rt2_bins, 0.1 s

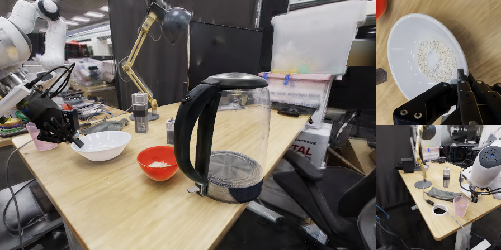R 412 59 39, 32 -51 -80, -43 67 -60, 4. Camera 126 -435 268, 85 43 -32, 46 -89 2

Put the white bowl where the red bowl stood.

0 126 127 134 127 128 128 255
